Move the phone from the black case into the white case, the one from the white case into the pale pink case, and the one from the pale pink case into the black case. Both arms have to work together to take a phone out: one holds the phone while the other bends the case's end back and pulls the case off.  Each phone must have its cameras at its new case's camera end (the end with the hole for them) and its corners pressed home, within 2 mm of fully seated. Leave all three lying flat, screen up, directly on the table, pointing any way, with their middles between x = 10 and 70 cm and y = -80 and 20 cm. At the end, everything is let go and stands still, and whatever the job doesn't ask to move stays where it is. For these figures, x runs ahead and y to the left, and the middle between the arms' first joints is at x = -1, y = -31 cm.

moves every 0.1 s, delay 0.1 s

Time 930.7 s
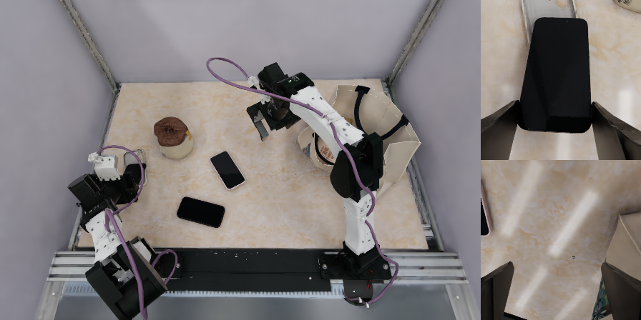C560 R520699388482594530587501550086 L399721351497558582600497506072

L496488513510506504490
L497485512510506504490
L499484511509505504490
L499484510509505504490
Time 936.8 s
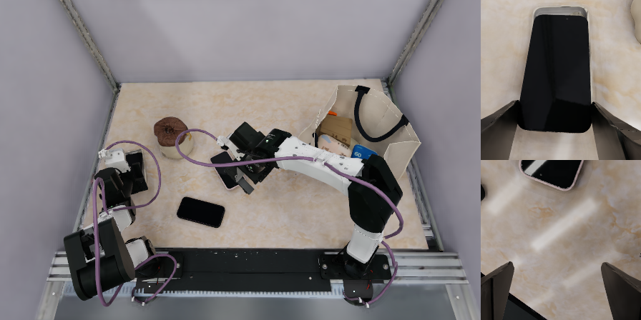C560 R504712351472594522564501577086 L398727363477550584597501525072

L502499503
L501499506
L500499509
L500499512
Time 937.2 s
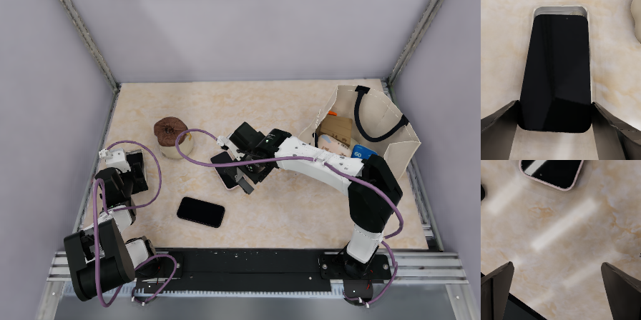C560 R504712351472594522564501577086 L399728362477550583597502525072

L499497515
L498493517503501501490
L497490519504500501490
L496489520506500502490
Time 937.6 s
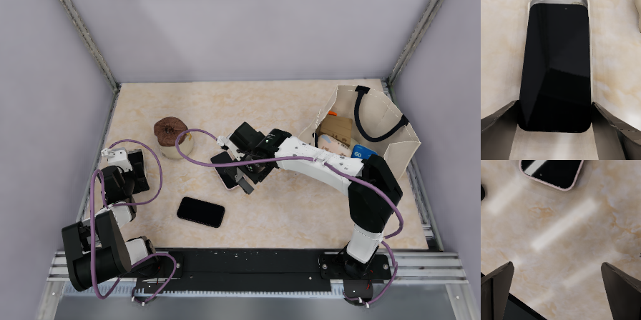C560 R504712351472594522564501577086 L399730363478554581597502525072

L496489521507500502490
L495490520509500502490
L495490520510500502490
L496490519511500502490
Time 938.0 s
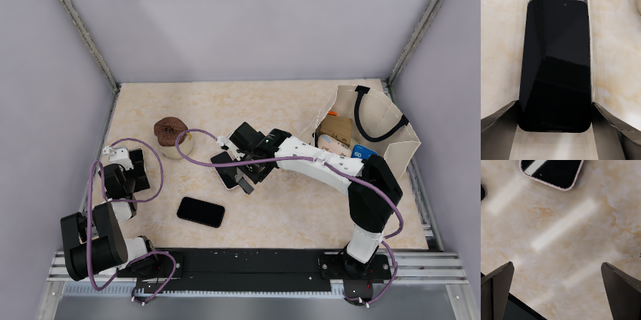C560 R504712351472594522564501577086 L399732365478554581597502525072

L496491517512500502490
L497492515511500502490
L498492514511500501490
L498492514509500501490
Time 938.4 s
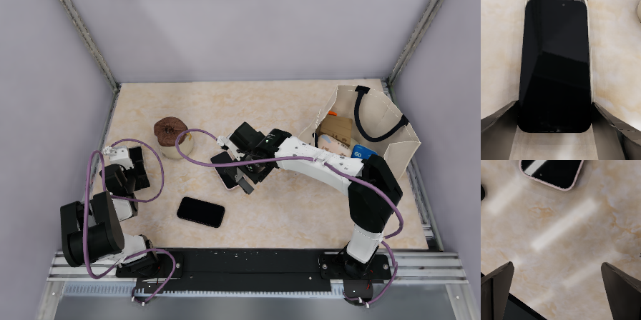C560 R504712351472594522564501577086 L398732368477550584597503525072

L498492513507500500490
L499492511506500500490
L499492509505500501490
L499492509505500501490
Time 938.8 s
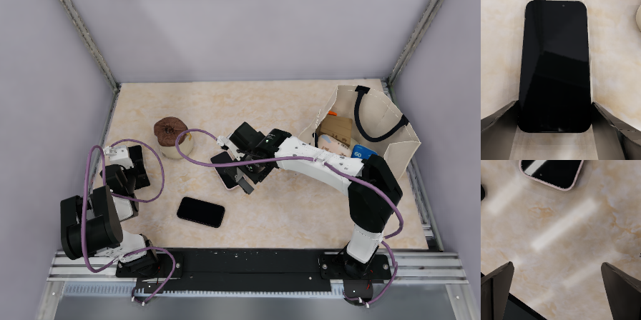C560 R504712351472594522564501577086 L397732369477548585597502525072

L499492509505500501490
L499492509505500501490
L499492508505500501490
L499492506504500501490
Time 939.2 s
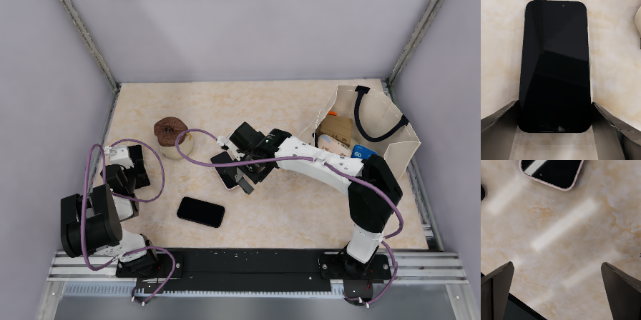C560 R504712351472594522564501577086 L398732370477547585597502525072

L499492506504500501490
L499493505503500500490
L498493505503500500490
L498493505503500500490
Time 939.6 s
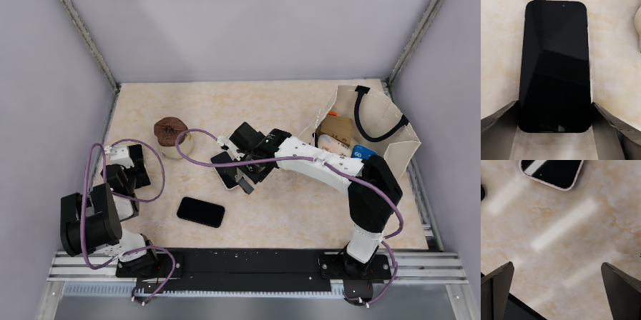C560 R504712351472594522564501577086 L398732370477546586597502525072

L499493505503500501490
L498493504503500501490
L498494504
L498494504
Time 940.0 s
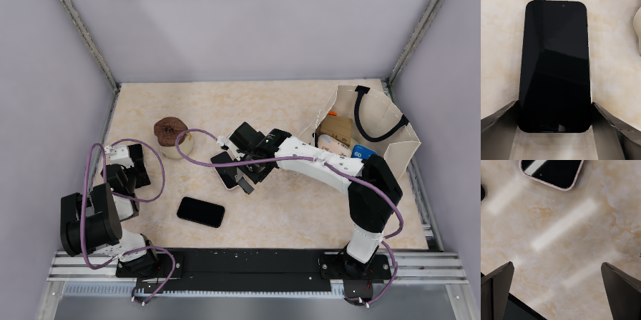C560 R504712351472594522564501577086 L398732370477546586597502525072

L499496503
L499497502
L499498501
hold
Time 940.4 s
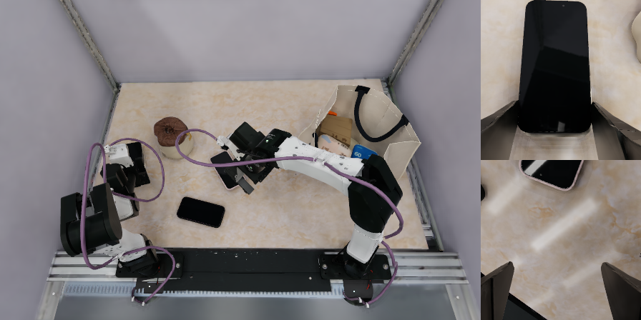C560 R504712351472594522564501577086 L397731371477544587597502525072

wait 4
L501488498
L501475496
L496466483494501498490
L491464470488502495490
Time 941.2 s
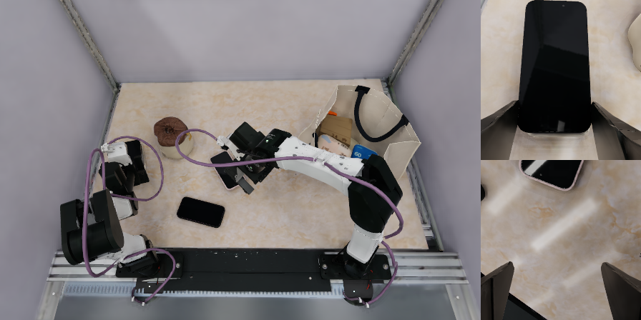C560 R504712351472594522564501577086 L397725372477542588597502525072

L489484460480503492490
L494509455474504491490
L505529457472507489490
L511534461474508489490
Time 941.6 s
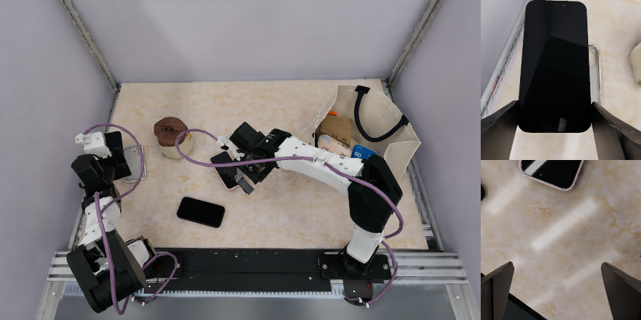C560 R504712351472594522564501577086 L389710366474545586596502528072

L510523468480507491490
L508514477487507494490
L507511483490506496490
L506512485492506497490
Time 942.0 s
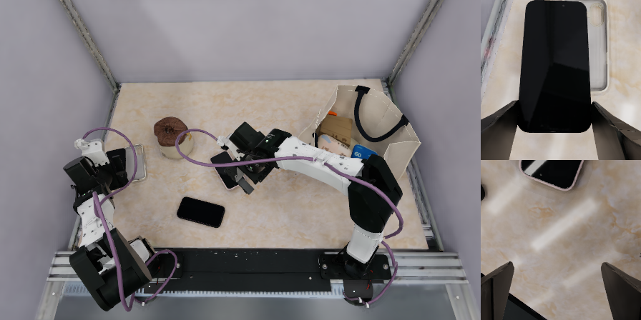C560 R504712351472594522564501577086 L390715358480561577597499526072

L505512486493505497490
L503511487493505497490
L504511489494505497490
L505509492495505497490
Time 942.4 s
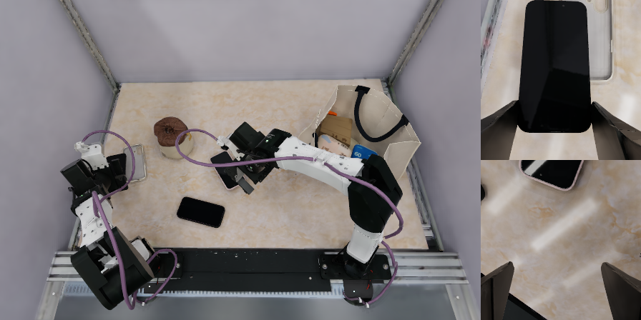C560 R504712351472594522564501577086 L389717355482564575597499525072

L507508493496504497490
L507507494496504497490
L506506495496504498490
L506506495497504498490
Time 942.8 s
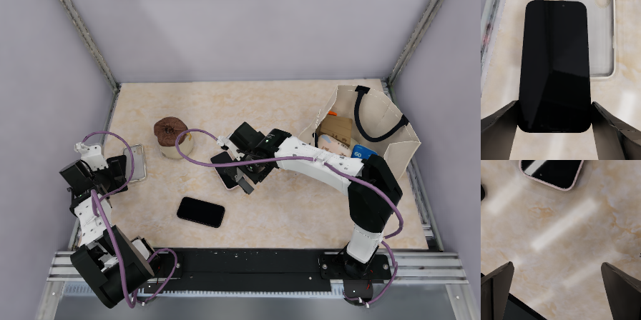C560 R504712351472594522564501577086 L389718354483565574597499524072

L506506495497503498490
L506506496497503497490
L505505496498502498490
L503503498
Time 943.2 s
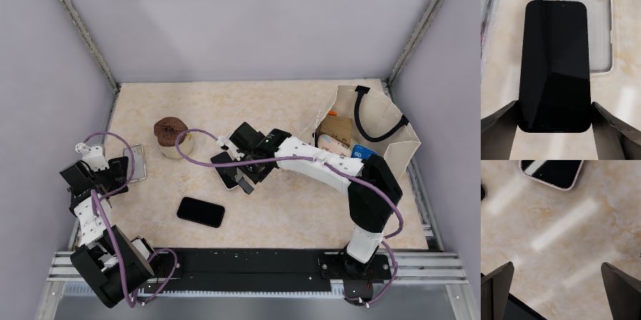C560 R504712351472594522564501577086 L390719354485567573598498521072

hold
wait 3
L505502508
L511503516500498500490
L515504524500497500490
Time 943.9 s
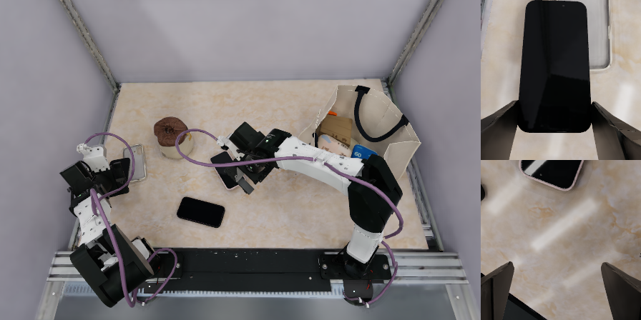C560 R504712351472594522564501577086 L391719354488568573598497519072

L516505529500494501490
L510504529501491501490
L505501527502489502490
L499497523503489503490
